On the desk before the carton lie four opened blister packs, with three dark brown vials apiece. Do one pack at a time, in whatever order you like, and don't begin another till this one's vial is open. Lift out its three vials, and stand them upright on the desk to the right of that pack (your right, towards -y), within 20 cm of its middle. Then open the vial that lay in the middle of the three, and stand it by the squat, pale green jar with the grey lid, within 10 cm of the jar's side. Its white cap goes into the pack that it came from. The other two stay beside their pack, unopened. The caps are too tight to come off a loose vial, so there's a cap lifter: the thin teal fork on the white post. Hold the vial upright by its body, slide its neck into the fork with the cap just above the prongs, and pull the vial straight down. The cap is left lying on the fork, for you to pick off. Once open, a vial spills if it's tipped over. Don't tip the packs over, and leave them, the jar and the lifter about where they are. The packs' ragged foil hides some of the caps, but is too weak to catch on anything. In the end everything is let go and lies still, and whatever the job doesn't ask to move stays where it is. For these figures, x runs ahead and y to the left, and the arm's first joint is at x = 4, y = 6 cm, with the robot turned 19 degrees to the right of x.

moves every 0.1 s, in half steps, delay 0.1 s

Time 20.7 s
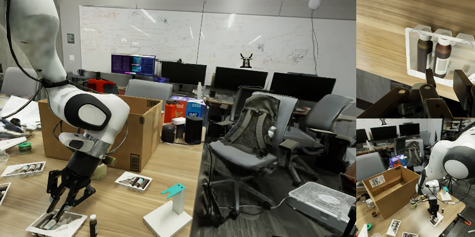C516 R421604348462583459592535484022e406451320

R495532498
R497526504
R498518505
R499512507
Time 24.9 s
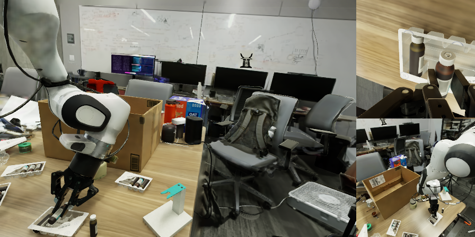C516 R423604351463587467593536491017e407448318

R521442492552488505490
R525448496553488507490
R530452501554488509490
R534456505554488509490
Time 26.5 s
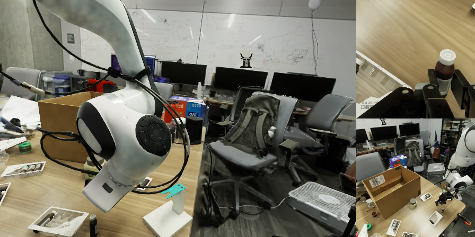C516 R450595362454573551585520548017e432441308

R533518521552488505490
R525524519552488505490
R520528517552486505490
R509534513537490506490
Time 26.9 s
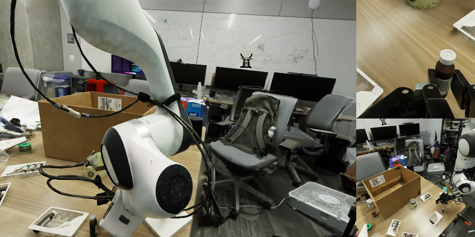C516 R456597365450557566582506557017e442449314

R500536509521494505490
R492526506509496504490
R487514509504496504490
R486506507
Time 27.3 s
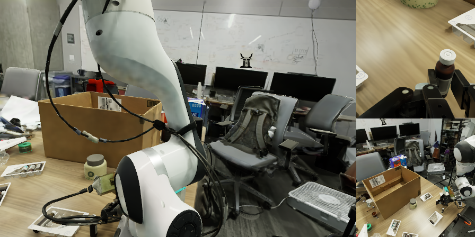C516 R459604365448548571581500559017e450459320

R487502506
R490502503
R489502501
R491502500
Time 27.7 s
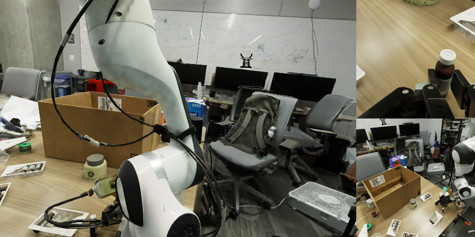C516 R458606366448548570580499560017e450461322

R490502498
R490504498
R491504496
R491504496
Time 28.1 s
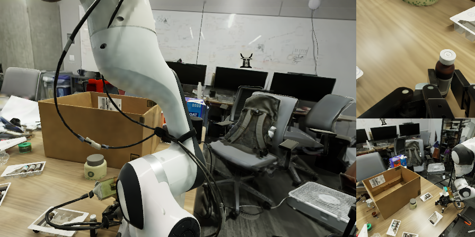C516 R458607367448547571580499560017e451463322

R491504496
R491504496
R490504494
R490504494
R490504494
R493504495
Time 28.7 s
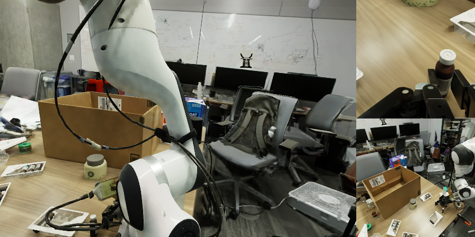C516 R458607367447546571580499560017e451463322

R493504495
R493504495
R496502496496498502515
R496500497496498502515
R499500498496498502515
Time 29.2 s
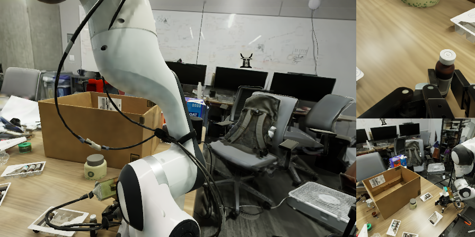C516 R458607367447546571580499560020e451463322

R500496500498498501509
R513476489
R521458476
R521440467491500500500
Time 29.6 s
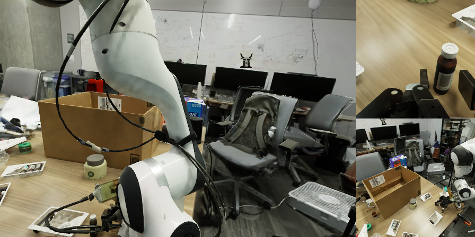C516 R458608366447547571580500560032e451464323

R515424463485502501500
R494410470470506502500
R471402479458508501500
R446402487449508501500
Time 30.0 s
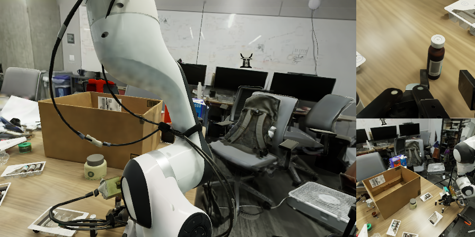C516 R463604362449553568581503558032e449458319

R429404488447508502500
R420412484445508503500
R422422479445510503500
R424432473446512500490
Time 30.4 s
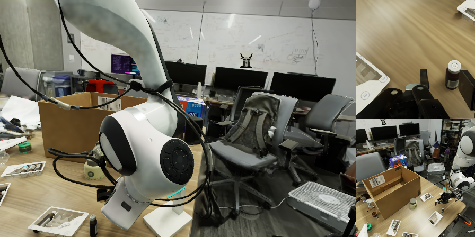C516 R456596362452570553583517553032e436444311

R426440472448512499490
R423450471448512499492
R421456472448514499500
R420466475448514499500
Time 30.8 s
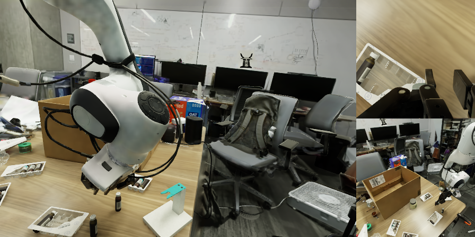C516 R446591359455583533586530542022e428436302

R421474477447514497500
R424484478447512497500
R426490477449512496500
R430498481448512495500
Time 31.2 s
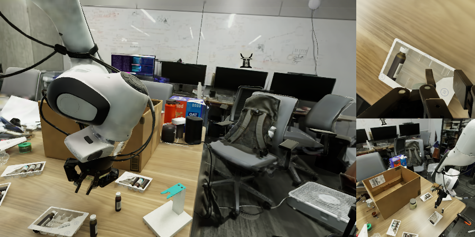C516 R435590357456589511587539528022e422434299

R434504484448514495500
R437516487446512496500
R442526487445512496500
R452534488446510496500
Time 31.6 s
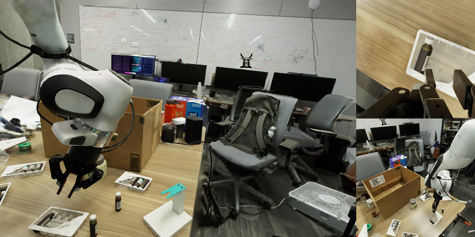C516 R424592354458590491589543513022e417435302

R464538491451508496500
R472534494457508495500e475548562
R486520498470504495500e487532540
R491512500476504496500
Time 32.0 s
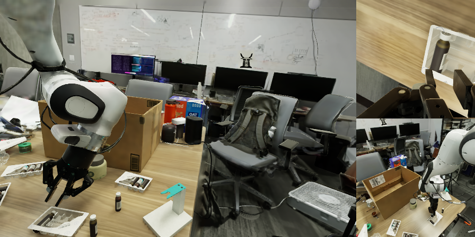C516 R418598352458587473590543500022e412442311

R496504500479504497500
R497500499479504499500
R497500499479504499500
R496502500481504498500
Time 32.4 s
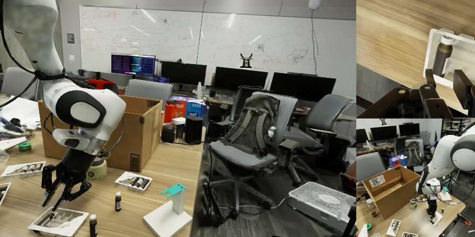C516 R416602352458584466590542494022e410447316

R496502500481504498500
R496500502483502497500
R501494502486500498500
R504490503490500498500
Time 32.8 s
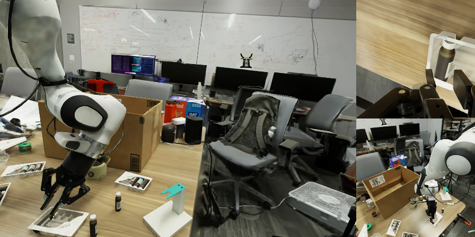C516 R415605352458582461590542490022e409450320

R504484503493500499500
R504480500
R504478500
R504478500
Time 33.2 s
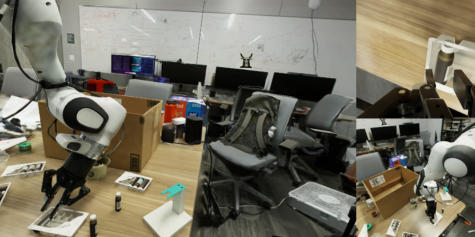C516 R415606352458581459590541489022e409452321

R503480501
R501482502
R498486501
R497490499
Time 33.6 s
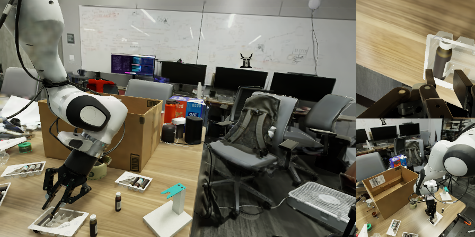C516 R415604352459580457591541489022e409451321

R496494497
R498498496
R499500494
R499502494
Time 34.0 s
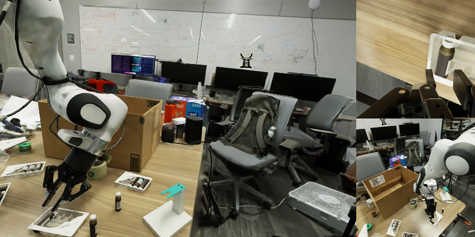C516 R415603352458580458591541488022e410451320

R500502496
hold
hold
hold
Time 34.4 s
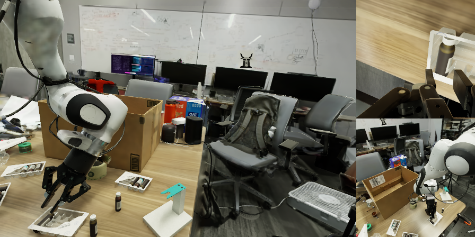C516 R415603352458580457590541488022e409451320

hold
R497516499
R495528498
R494534496502502499500
R496540500
R498544501
R500540504
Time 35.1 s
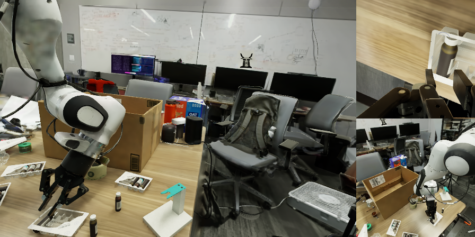C516 R414605350459580457591540488022e409451321

R501532506
R500526509
R501522511
R500520513
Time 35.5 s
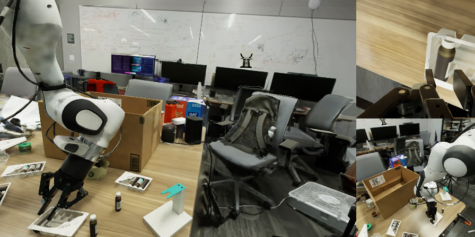C516 R414607349459580456591540488022e409452322

R500522513
R501520511
R502516508
R501510506
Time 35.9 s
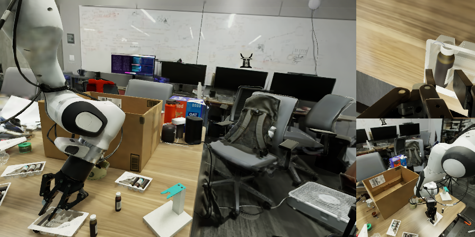C516 R414608350458581458591540487022e409453323

R500508504
R498508501
R500510500
R501510497
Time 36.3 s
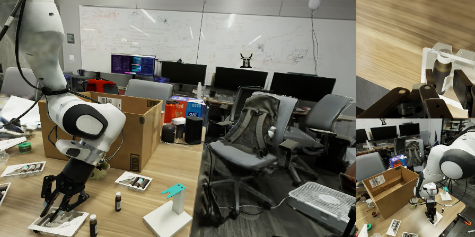C516 R414610351458581458591541488022e409455324

R502510499
R502510499
R502506499
R502506499
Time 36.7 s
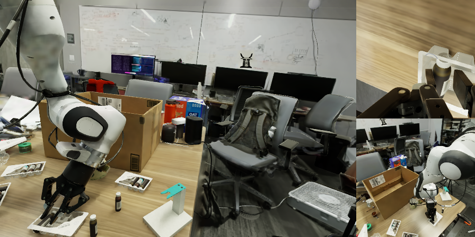C516 R414612351458581458590541488022e409456325

R502506499
R502506499
R502506499
R501506497
R501506497
R501506497
R501506497499500498478
R501506497499500498478
R501506497499500498480
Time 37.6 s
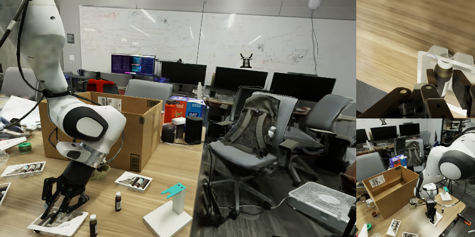C516 R414612351458580458590541488018e409456325

R501506497499500498482
R504486485499500498482
R504466473499500498482
R504448473
R505432475
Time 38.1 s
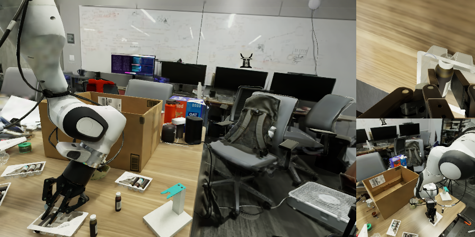C516 R414612350458580458590541487017e409456324

R508420480510494502490
R509414482520490504490
R516420483532484506490
R522428482542482508490
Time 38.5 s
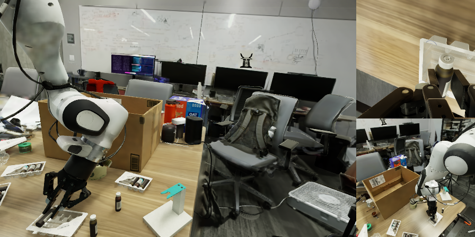C516 R416606351457582463590543491017e411450320

R526436480547480510490
R527442482551482512490
R533446486552482514490
R535450489553484516490
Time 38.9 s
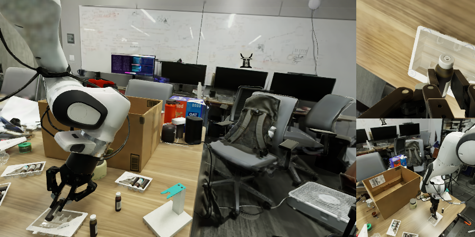C516 R422600352457588478588546511017e415442312

R537454493553482516490
R538458495553482516490
R538462496552482514490
R539466498554482513490
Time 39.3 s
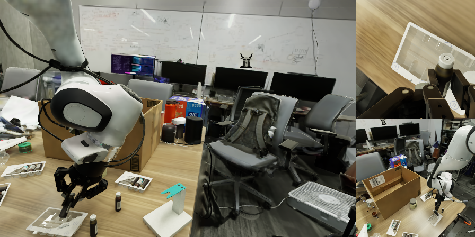C516 R430597352452588497583546531017e421438307

R538472501554482513490
R538474501554480513490
R535478503553480516490
R534482505554480518490
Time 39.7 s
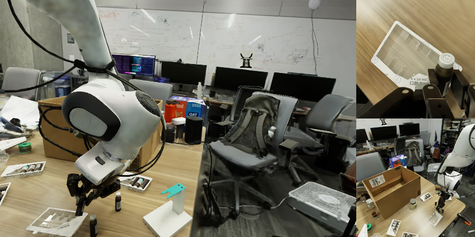C516 R438596353448584515577539550017e428438305

R534488505554480518490
R536496509553480516490
R537504511553480516490
R538508512551480517490
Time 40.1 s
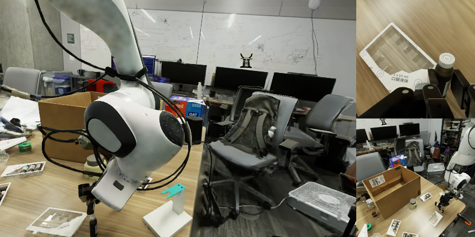C516 R445595354440574531569528566017e436440306

R535514512550480515490
R533518513550480515490
R528522511550480515490e585576536
R521524510551480517490e589584531
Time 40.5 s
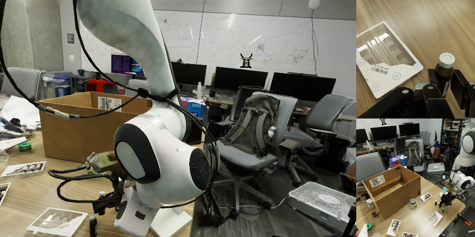C516 R451597355433560543561512578017e447448311

R511528508536486513490
R503530505521492512490
R494520505508494507490
R487510509504496507490
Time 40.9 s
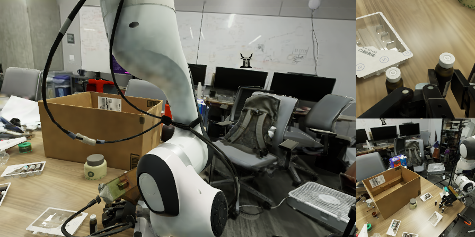C516 R455603355428549549556500583017e457458315

R487504509501496506490
R489500505501498506490
R490498503
R491500500
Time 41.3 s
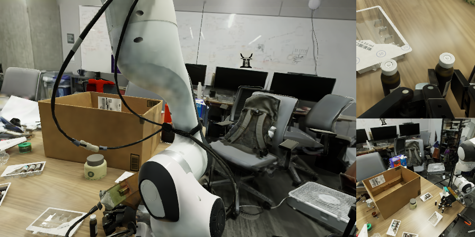C516 R454605356427548548555499584017e458461317

R492504497
R493508495
R493512495
R493512495
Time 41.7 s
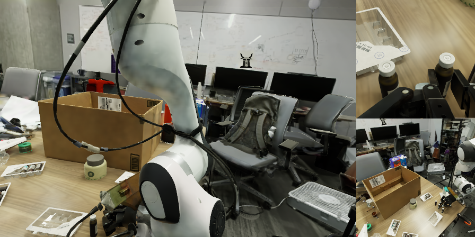C516 R454605357427547549555499584017e459462317

R493512495
R492512493
R494512492
R494512492
R494512492
R494512492
R494512492
R495508494496498502515
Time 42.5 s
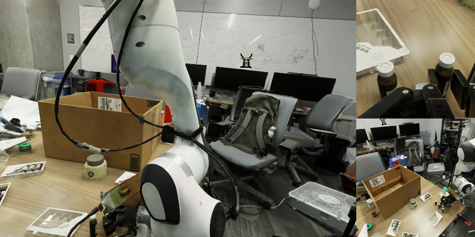C516 R454605357426546549555499583017e459463317

R496506496496498502515
R498502496496498502515
R500496500496498502509
R513476491
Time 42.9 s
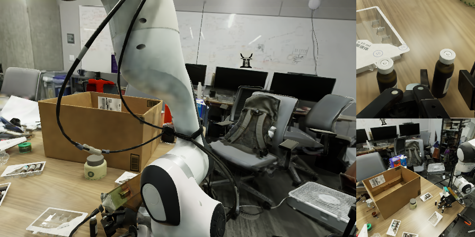C516 R454606357426547549555499584032e459463317

R528458479
R531438473496490500500
R529418472496482502500
R516402487496466500500
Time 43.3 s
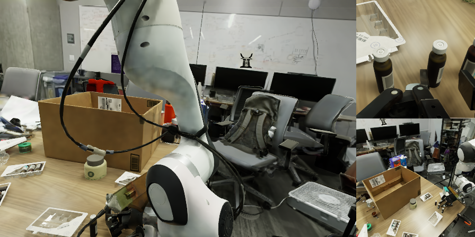C516 R459605356427548548553497584032e459463317

R503396501494456501500
R495402512491448500500
R490414516489444496500
R489432519488442495505
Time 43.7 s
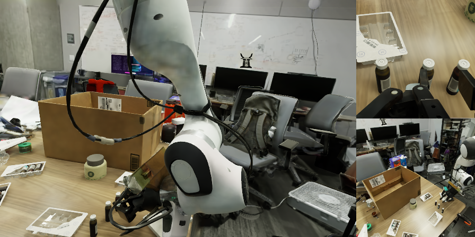C516 R462594357420549534536493593032e458458314

R491446518487442496505
R495462516486442494500
R499476516486442494500
R502496517486440494500
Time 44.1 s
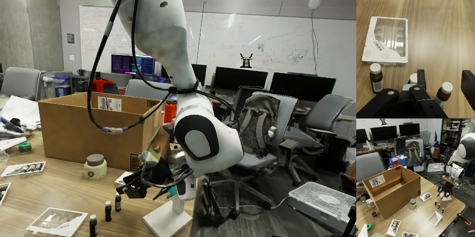C516 R461587363416553511508491599037e454457316

R504510516483440493500
R506526517485440492500
R508536516484440490500
R511546513486440489500
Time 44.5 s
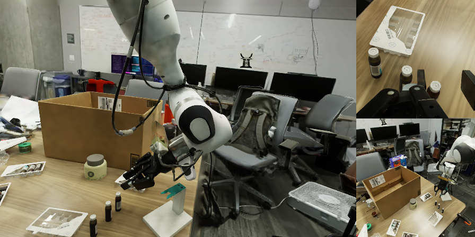C516 R461588368418556488481492598037e452464322

R513548509487444491500
R513542503487454493500e496570538
R514534497487462493500
R516526492490468494500
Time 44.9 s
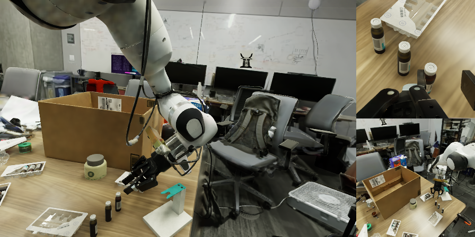C516 R460597371426559469458495591037e452474328

R518516491490474494500
R517508489490478494500
R514504488490480494500
R512502487490480494500
